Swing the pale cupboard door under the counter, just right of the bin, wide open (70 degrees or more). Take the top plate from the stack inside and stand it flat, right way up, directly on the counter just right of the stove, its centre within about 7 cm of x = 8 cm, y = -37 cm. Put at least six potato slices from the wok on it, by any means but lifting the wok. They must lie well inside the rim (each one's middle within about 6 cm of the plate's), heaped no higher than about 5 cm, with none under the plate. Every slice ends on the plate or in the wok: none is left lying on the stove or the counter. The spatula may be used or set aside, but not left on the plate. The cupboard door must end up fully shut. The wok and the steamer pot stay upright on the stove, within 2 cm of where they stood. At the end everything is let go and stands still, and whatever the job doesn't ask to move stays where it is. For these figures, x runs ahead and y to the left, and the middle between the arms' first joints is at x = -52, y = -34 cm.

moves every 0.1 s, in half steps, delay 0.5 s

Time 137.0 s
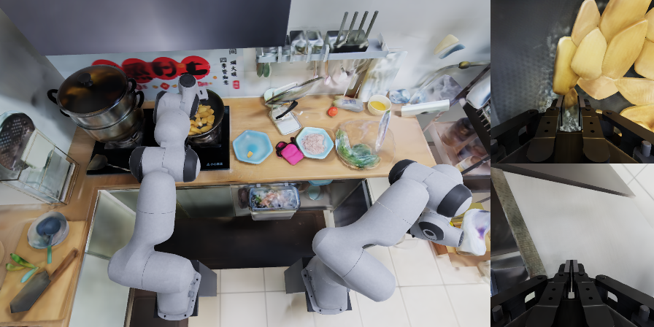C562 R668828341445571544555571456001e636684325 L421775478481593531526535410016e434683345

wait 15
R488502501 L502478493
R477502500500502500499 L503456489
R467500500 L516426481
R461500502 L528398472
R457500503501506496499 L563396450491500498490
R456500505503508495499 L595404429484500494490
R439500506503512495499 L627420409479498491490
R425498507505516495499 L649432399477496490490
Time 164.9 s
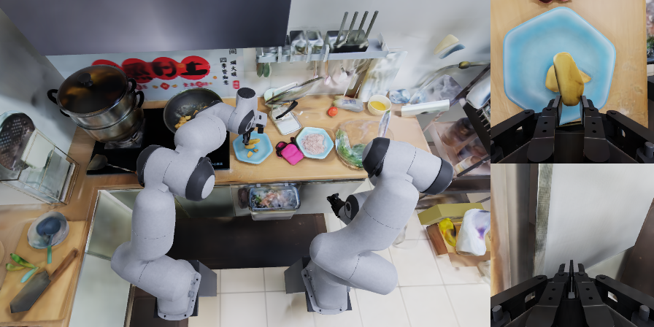C562 R605818365480571568520570432001e607658330 L500771421499600499487499401022e452657325

L509514518506496498515
L508502516504496499515
L509494518504496499515
L509490518504496499507
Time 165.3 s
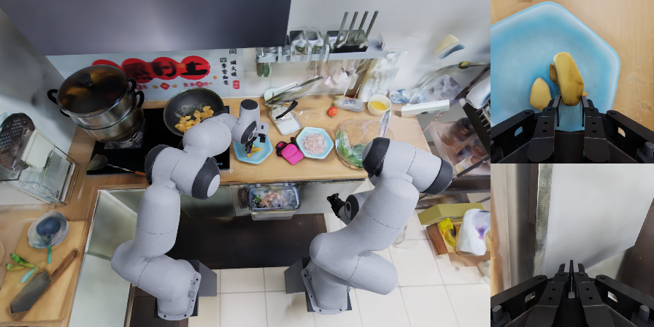C562 R605818365480571568520570432001e607658330 L501786419499600497488497401022e455662329

L509490518504496499500
L509490518504496499500
L508490516
L507494513
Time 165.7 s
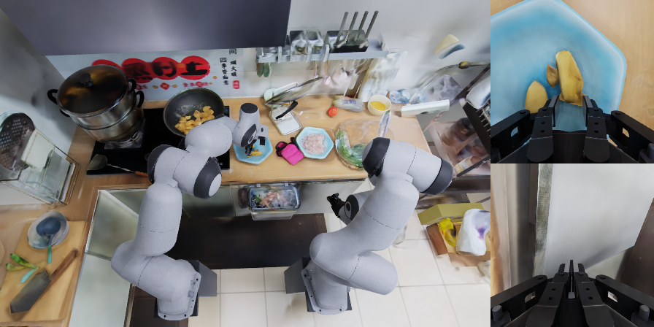C562 R605818365480571568520570432001e607658330 L501789418499600498488498401033e455664330

L504498509
L501502504
L499504502
L494484502
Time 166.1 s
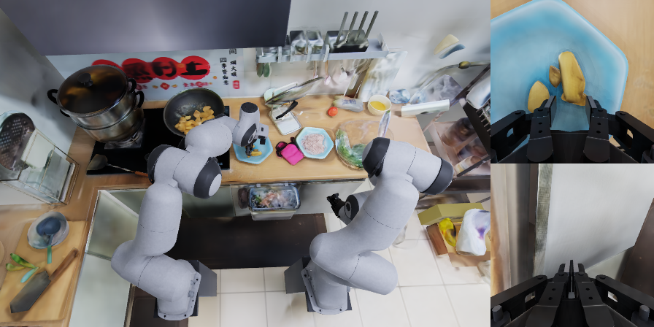C562 R605818365480571568520570432001e607658330 L502788419500600498489498401037e455664330

L493460504
L484420508
L473384507
L445366519501506504500
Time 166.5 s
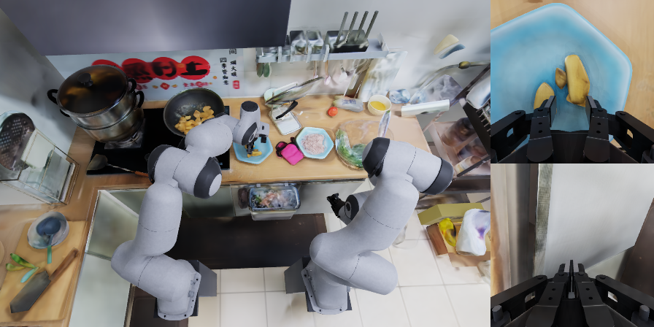C562 R605818365480571568520570432001e607658330 L503787421500600499490499401037e455664330

L419362530503512503500
L391376543505518505500
L373390552505520505500
L364402559505522505500
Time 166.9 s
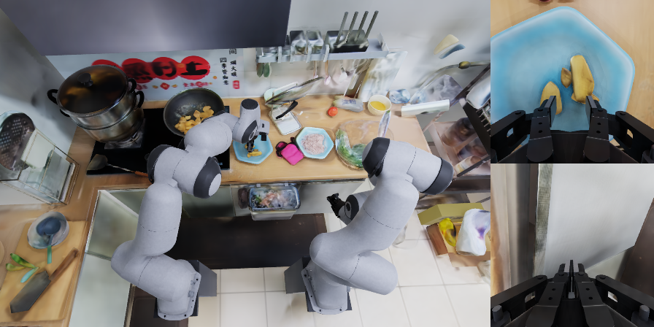C562 R605818365480571568520570432001e607658330 L503783423501600500490500400037e455663330

L363408561505522505500
L360428566505524505500
L359448570506526507500
L360482572508530506506
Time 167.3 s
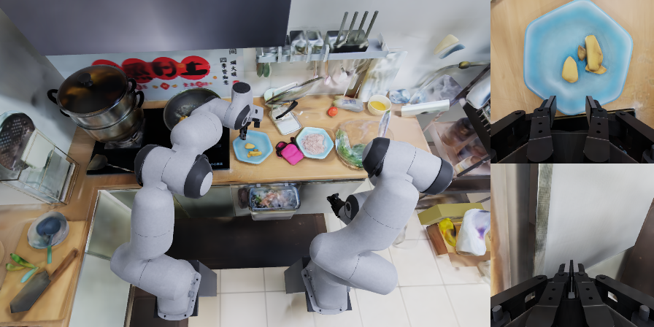C562 R605818365480571568520570432001e607658330 L493764431500600504487504401037e449657327

L361512576508530506506
L365538583510532506508
L367552591512532505500
L380552587512530505507
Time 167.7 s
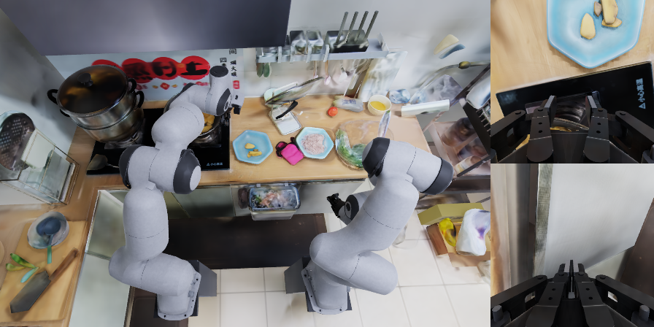C562 R605818365480571568520570432001e607658330 L472752443500600509479509403037e441654327

L394546584512528505500
L421534570511524503500
L443524559509520502500
L471510539506514500500
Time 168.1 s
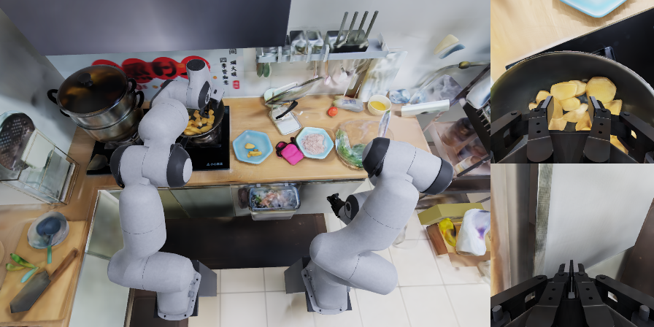C562 R605818365480571568520570432001e607658330 L449752454499599514466513407045e434658331

L492502525504510499500
L504496514502508499500
L508494508502508499500
L505494505500508500500
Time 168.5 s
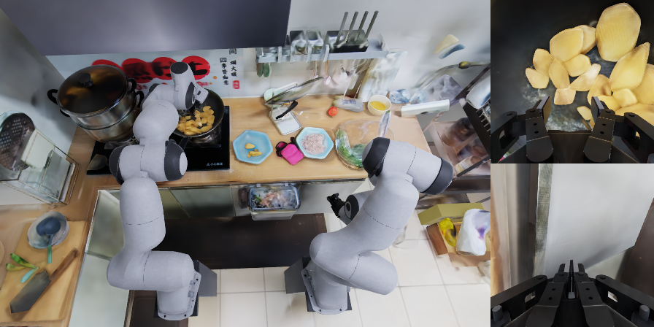C562 R605818365480571568520570432001e607658330 L432760465499598519457517411050e428666338

L502494501500506500500
hold
hold
hold
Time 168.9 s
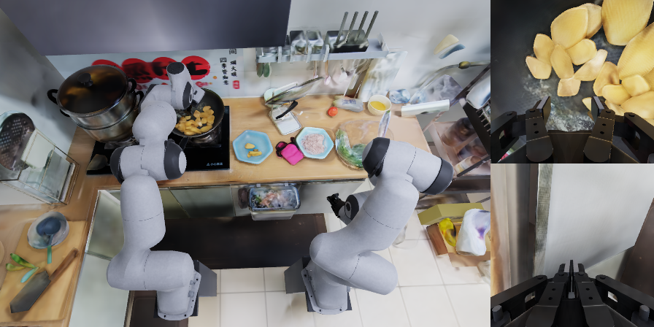C562 R605818365480571568520570432001e607658330 L429761468499598521454518413050e426670340

hold
L502520501500502500500
L502540506498504501500
L503564510498506501500
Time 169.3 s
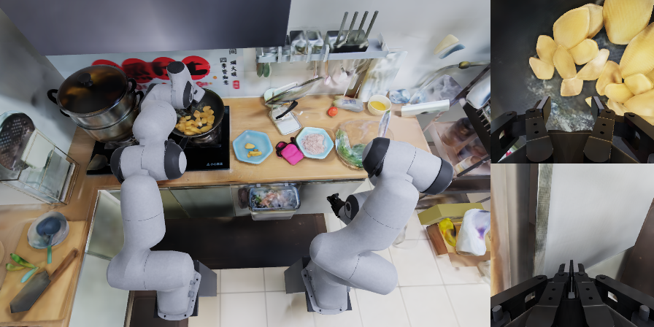C562 R605818365480571568520570432001e607658330 L429761469499598522452519414050e426670340

L503578518
L503570520
L502554522
L502534522
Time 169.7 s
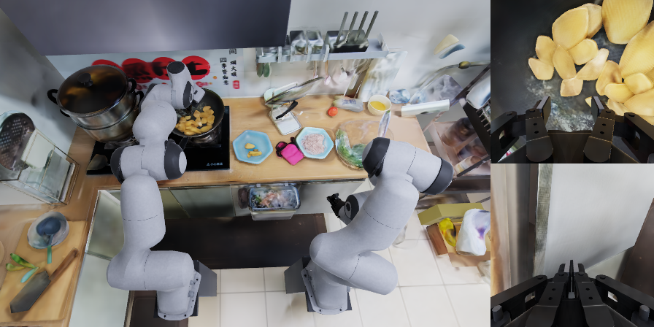C562 R605818365480571568520570432001e607658330 L429761469499598521451518415050e426671340

L503518520506500500500
L503512518506500500500
L502510514
L501512512
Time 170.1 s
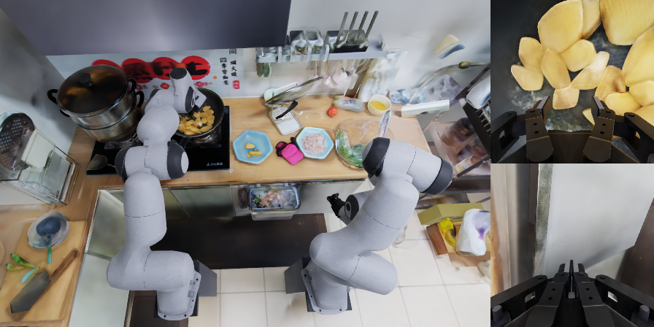C562 R605818365480571568520570432001e607658330 L429772469500598519449516415050e426676343

L501514512
L501512512
L503508510
L503502510
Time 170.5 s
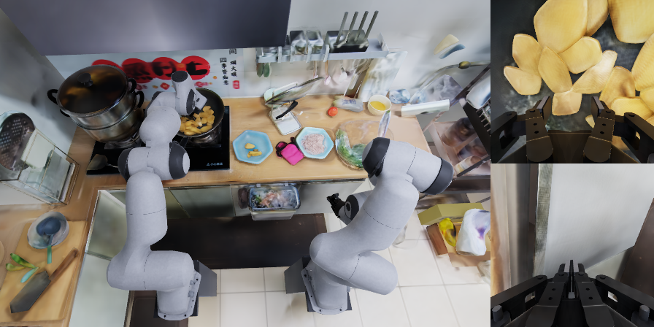C562 R605818365480571568520570432001e607658330 L429776471500598519449517415050e426680345

L503502510
L502502508
L502502508
L502502506
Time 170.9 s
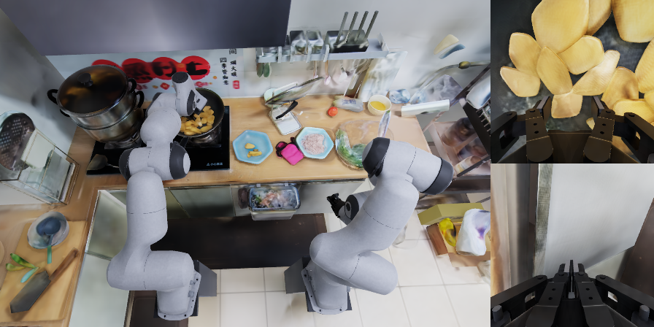C562 R605818365480571568520570432001e607658330 L429778471500598519449517415050e426681345

L501502504
L501502502
hold
hold
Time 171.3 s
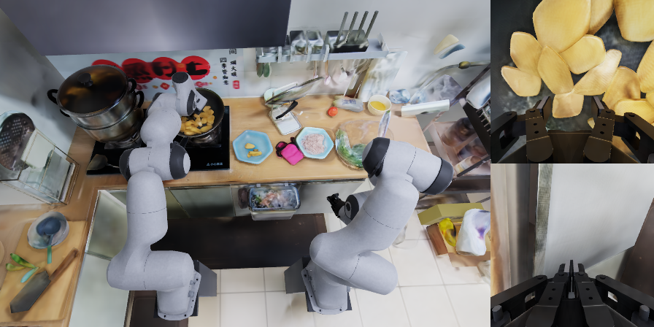C562 R605818365480571568520570432001e607658330 L429778471500598520449517416050e426681345

hold
hold
hold
hold
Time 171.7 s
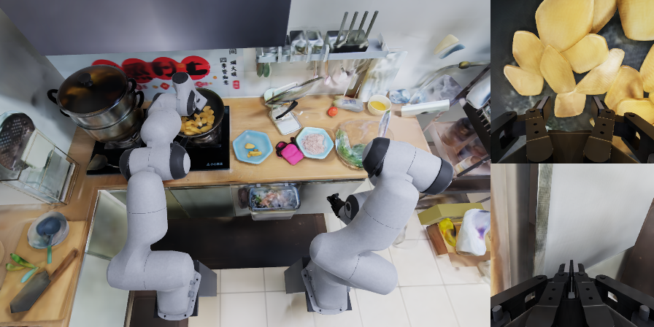C562 R605818365480571568520570432001e607658330 L430778472500598521449518416050e426682345

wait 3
L500504500501500502460
L500504500500500500460
L499500498500500500460
L501502496500500500464
L500500494498500501468
L500500494498500501468
L500500494498500501468
L500500494
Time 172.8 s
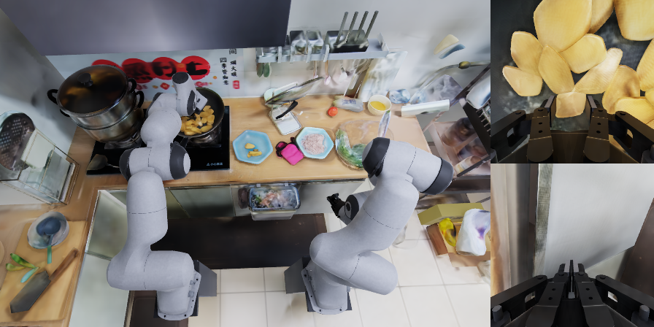C562 R605818365480571568520570432001e607658330 L429777472500598522449518416034e426681345

L500500494
L500500494
L500500494
L500500494
L500500494
L500500494
L500500494
L500500494
L500500494
L500500494
L500500494
L500500494
L500500494
L500500494
L500500494
L500500494
L499500496
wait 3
L497476497
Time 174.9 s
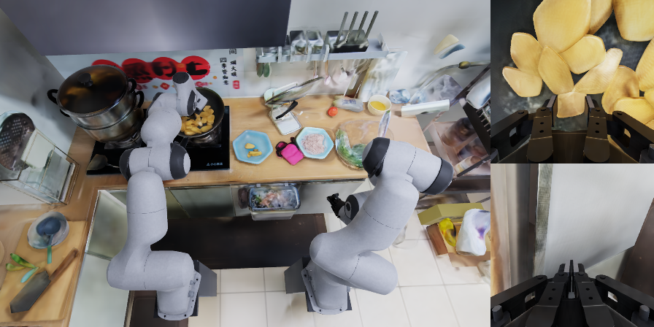C562 R605818365480571568520570432001e607658330 L430777472499598521448518416032e426681345

L498452494
L508420490
L515390488
L553380474499498498490
L586382459496498499490
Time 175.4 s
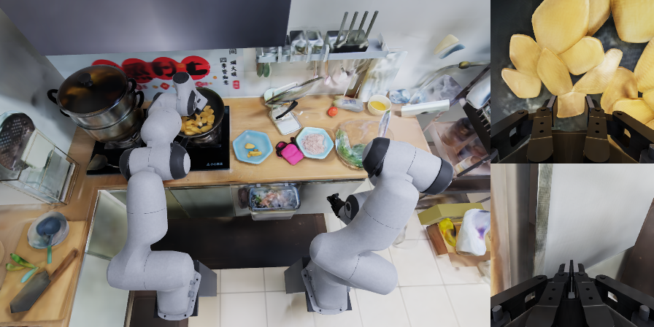C562 R605818365480571568520570432001e607658330 L430777472499598521448517416032e426680345

L623394443491500498490
L644406435489500499490
L653420430489500499490
L653428430489500499490
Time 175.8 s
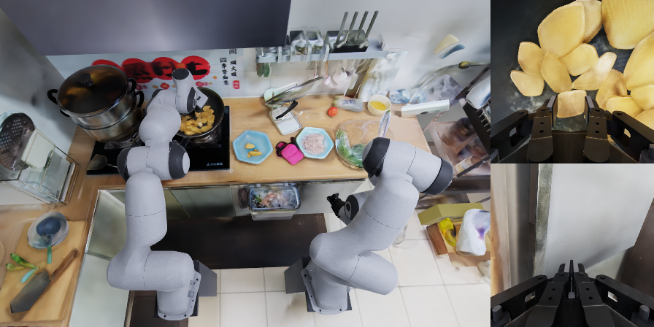C562 R605818365480571568520570432001e607658330 L432768469499598519449515416032e428674342

L652454433492500500490
L650476433494500500490
L647512436496500499490
L643538439496500499490
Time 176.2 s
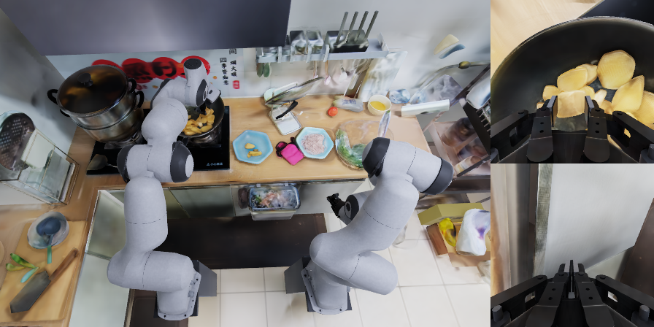C562 R605818365480571568520570432001e607658330 L450756460500599512449510415032e434666337

L638556443496500499490
L638562449
L622572468501500498490
L607580482
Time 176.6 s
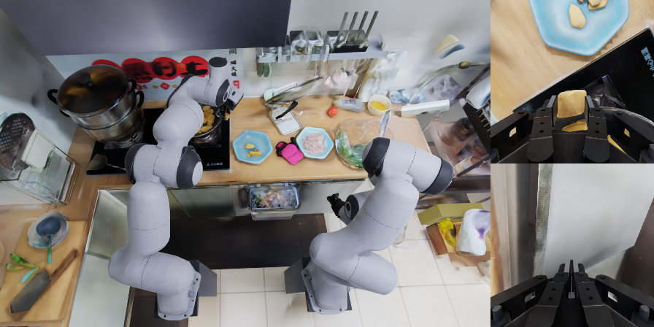C562 R605818365480571568520570432001e607658330 L476752447500600504449503414032e442661332

L575590503507500496490
L549596520509500496490
L527582532509500496490
L518566539509498494490
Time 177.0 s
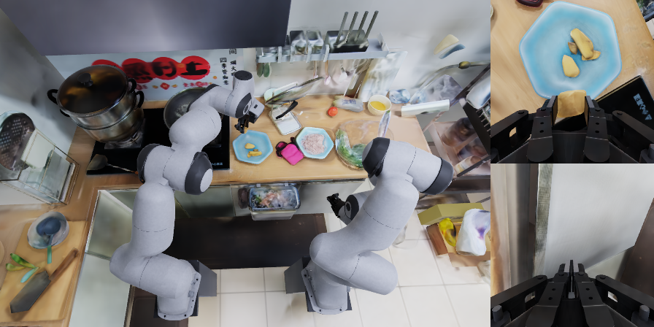C562 R605818365480571568520570432001e607658330 L498762432498600497449497414032e450662331

L515546542509498494490
L516532543511500493490
L514514546511500495515
L515502548511500495515
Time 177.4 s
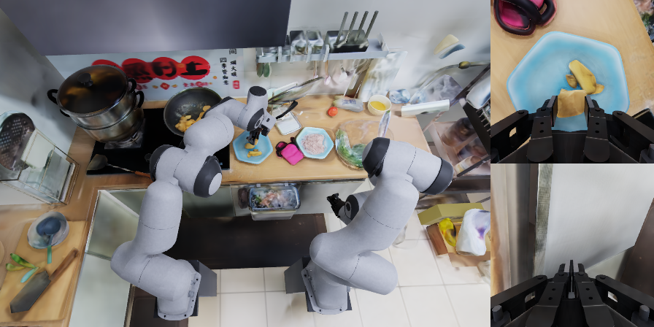C562 R605818365480571568520570432001e607658330 L508776426497600496449495414032e456667332

L515492548511500495515
L515490548511500493508
L515490548511500493500
L515490548511500493500
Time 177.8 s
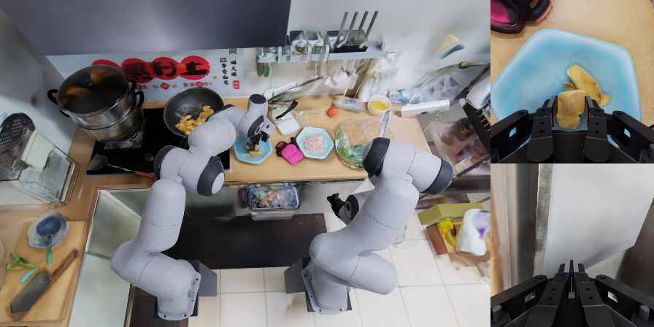C562 R605818365480571568520570432001e607658330 L509786425497600495449494414032e457672334

L513492542509500496500
L511494532507500496500
L508496521
L504498509
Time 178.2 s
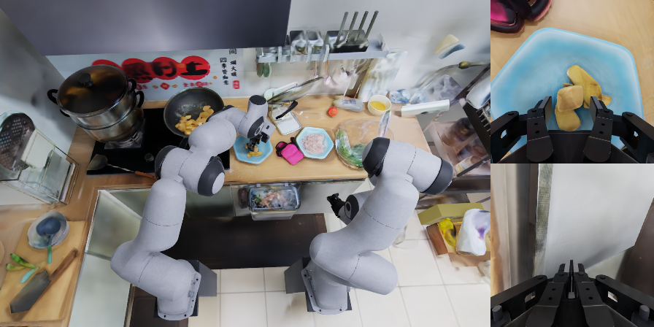C562 R605818365480571568520570432001e607658330 L509787425497600495449495414047e457672335

hold
L499476498
L498452499
L486414502
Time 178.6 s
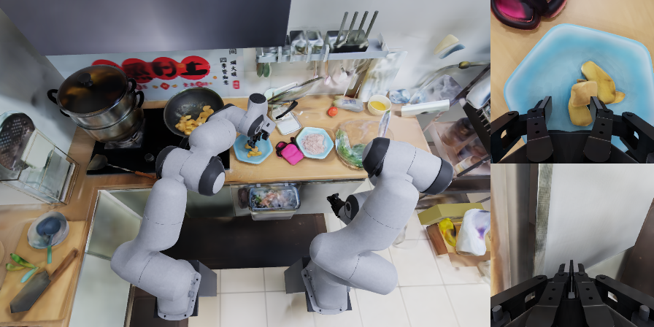C562 R605818365480571568520570432001e607658330 L510786430499600499449499414047e457674335

L471380501
L434366509499488502500
L405366515501474504500
L374382523503460503500
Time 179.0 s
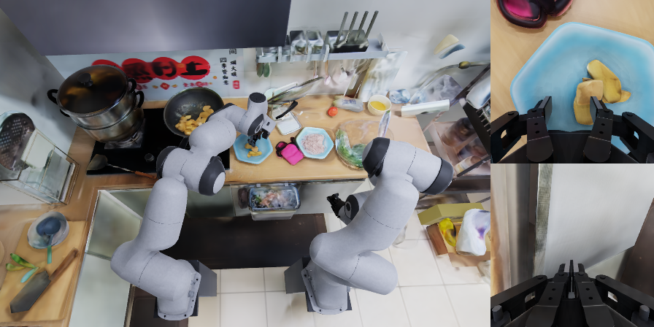C562 R605818365480571568520570432001e607658330 L510785432500600501449501414047e457674336

L353396524503452503500
L345410522502448501500
L344418519502446501500
L345438518504440499500
